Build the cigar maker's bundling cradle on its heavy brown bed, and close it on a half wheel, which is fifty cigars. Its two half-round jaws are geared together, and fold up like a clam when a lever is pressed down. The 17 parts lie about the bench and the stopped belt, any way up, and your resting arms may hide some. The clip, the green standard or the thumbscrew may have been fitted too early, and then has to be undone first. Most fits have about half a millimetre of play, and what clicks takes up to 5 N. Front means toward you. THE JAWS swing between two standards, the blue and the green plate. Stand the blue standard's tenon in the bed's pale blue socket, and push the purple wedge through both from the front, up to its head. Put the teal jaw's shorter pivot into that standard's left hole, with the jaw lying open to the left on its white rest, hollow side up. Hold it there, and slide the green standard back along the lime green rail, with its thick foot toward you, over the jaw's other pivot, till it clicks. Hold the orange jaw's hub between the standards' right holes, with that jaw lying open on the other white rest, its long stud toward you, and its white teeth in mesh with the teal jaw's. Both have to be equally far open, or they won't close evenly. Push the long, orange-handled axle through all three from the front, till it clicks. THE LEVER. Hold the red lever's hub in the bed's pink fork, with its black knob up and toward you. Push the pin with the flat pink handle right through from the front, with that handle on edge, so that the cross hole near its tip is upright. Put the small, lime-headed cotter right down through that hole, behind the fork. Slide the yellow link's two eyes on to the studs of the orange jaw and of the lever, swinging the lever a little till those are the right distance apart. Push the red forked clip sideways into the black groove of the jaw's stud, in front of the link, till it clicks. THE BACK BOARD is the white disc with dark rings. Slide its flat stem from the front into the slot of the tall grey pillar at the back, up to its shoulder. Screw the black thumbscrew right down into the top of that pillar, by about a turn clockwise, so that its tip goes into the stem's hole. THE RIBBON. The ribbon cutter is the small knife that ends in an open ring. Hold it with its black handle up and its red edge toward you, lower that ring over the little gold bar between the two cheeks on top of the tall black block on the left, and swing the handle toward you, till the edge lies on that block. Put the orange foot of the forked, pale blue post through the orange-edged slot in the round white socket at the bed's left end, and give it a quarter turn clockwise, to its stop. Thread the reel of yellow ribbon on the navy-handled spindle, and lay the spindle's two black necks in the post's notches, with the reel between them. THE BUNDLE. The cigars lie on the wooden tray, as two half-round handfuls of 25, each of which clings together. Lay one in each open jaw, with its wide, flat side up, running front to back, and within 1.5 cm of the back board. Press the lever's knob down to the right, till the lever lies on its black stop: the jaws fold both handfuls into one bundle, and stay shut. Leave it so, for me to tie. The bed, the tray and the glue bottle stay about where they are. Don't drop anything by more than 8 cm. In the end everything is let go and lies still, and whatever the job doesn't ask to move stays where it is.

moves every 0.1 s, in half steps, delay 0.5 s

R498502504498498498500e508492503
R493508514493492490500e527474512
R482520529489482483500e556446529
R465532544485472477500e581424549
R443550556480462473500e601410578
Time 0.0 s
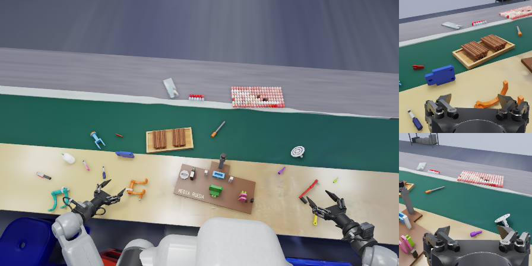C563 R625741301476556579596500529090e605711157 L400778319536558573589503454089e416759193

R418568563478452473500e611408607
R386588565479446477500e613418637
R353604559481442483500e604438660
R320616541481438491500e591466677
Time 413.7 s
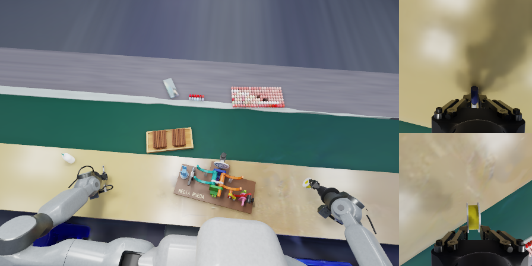C563 R631777328503580559417469547024e639683197 L365812338488590542405501470013e367678248

R310412470523440489490e505502588
R329420464522446493490e503498576
R427466482512476495490e500498536
R484494495502494498490
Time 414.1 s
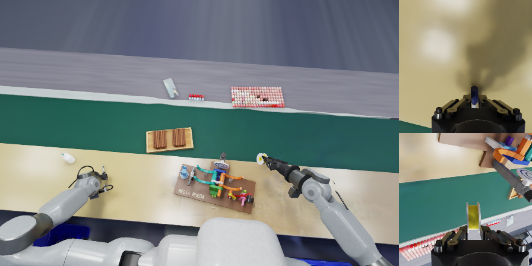C563 R573753347463565567409461487024e645694216 L365812338488590542405501470013e367678248

R496502496
R496502498
hold
hold
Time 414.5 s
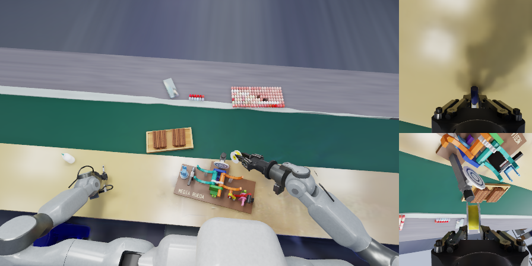C563 R542738343444558559418470452024e646695230 L365812338488590542405501470013e367678248

hold
R492504504502498500490e500500508
R471512516504492500490e498498536
R440526528508482498490e495498574
R404542534512470493490e485500613
R373558528514462493490e472502638
R347572513516454493490e457506653
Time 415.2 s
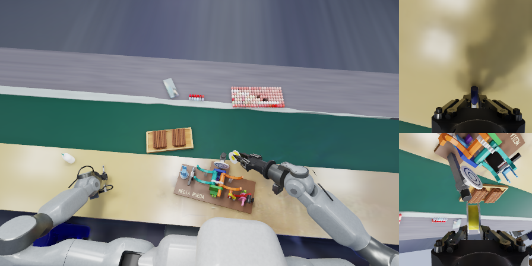C563 R540738343444558559418471451024e646695232 L365812338488590542405501470013e367678248

R331582490517448491490e441512656
R328586469517444491490e427516649
R336586446515444491490e420518633
R360580439512450493490e423518611
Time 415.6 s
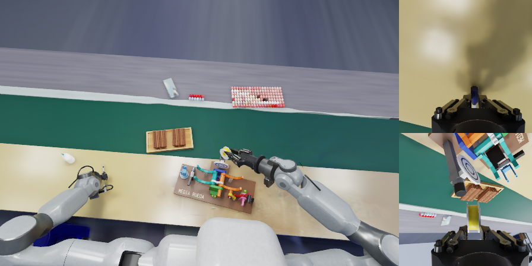C563 R527742349437555555425477438024e644695247 L365812338488590542405501470013e367678248

R390564439510460495490e433516582
R433544458506474496490e457512549
R471522478502488498490e479506521
R494508496
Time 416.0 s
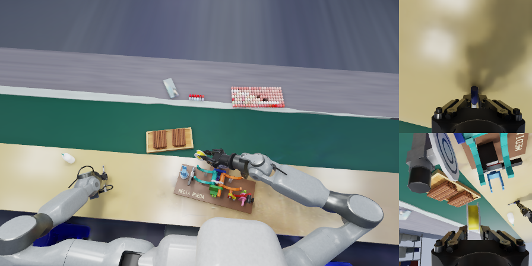C563 R497756348423552538451491413024e633696274 L365812338488590542405501470013e367678248

R502506500
R502504500
R502504500
R502504498
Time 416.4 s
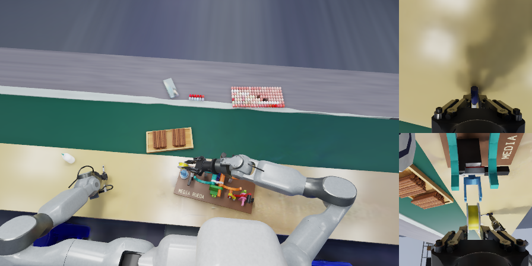C563 R478766339418552522472497404024e623699288 L365812338488590542405501470013e367678248

hold
hold
hold
hold
L522488505502504496490e502484504
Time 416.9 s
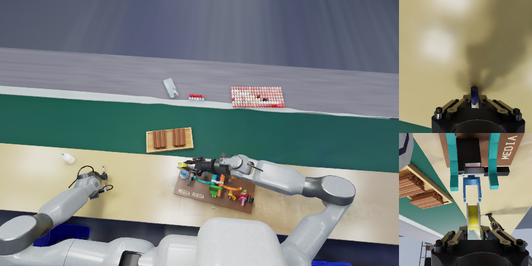C563 R478767339418552522473497404024e622699289 L365812338488590542405501470013e367678249

L575456509505510484490e513448509
L633424506506518474490e525406516
L662408490506522470490e539386516
L653416473502520474490e543396511
L602446470501512482490e532430504
L547478483500506492490e514470501
L511498491
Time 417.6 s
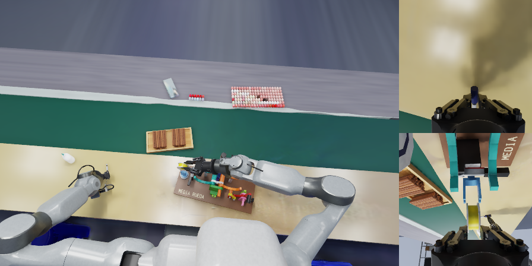C563 R478767338418552522473498404024e622699289 L375806339497590544404509474013e369672250

hold
hold
hold
hold
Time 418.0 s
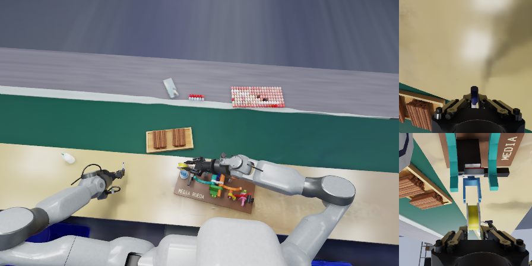C563 R478767338418552522473498404024e622699289 L399792337516587546404525485013e375654252

L550504491501506490490e496510500
L670506469502522468490e484536503
L800490433502538442490e472566504
L715486447501526458490e480548503
L718452432503528454490e482550499
L742416421509532445490e480560495
L711416415505528452490e484554495
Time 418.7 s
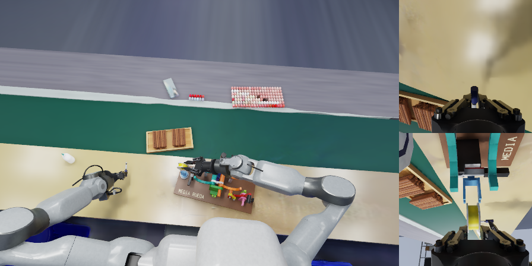C563 R478767338418552522473498404024e622699289 L408792335523586545405531489013e375655252

L586458461503512480490e494522496
L517490491
hold
hold
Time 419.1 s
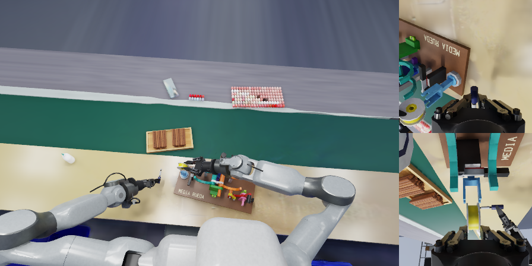C563 R478767338418552522473498404024e622699289 L456786323560570539421561510013e371665252

hold
hold
R502500500
R502504500
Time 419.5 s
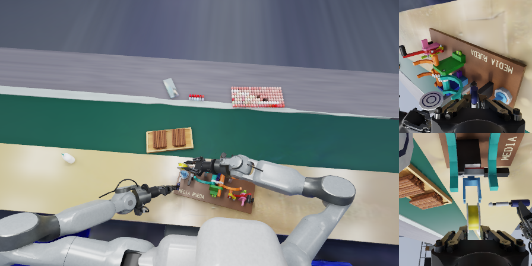C563 R478767338418552522473498404024e622699289 L475778315572560534433572517013e369671251

R502506500
R500506500
R500506502
R500506502
R500506502
R500506502
R500508504
R500508502
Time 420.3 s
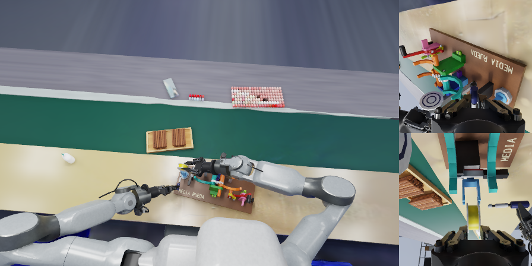C563 R478768338418552522473497404024e622699289 L475778315573560534433572517013e369671251

R498506502
R498504502
hold
hold
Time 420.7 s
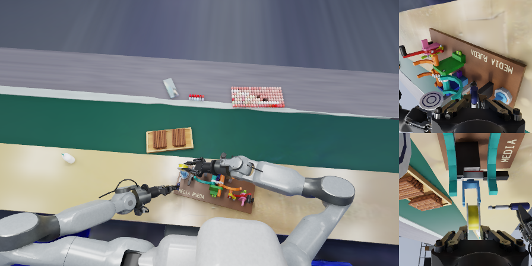C563 R478769338418552522473497404024e622700289 L475778315573560534433572517013e369671251

hold
R498506502
R500510502
R500512500
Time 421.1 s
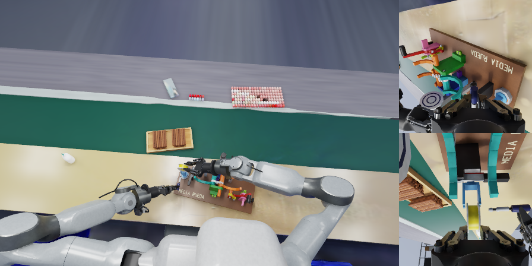C563 R478769338418552522473497404024e622700289 L475778315573560534433572517013e369671251

R500512500
R500512500
R500512500
R500510500
R498504500
R500502502
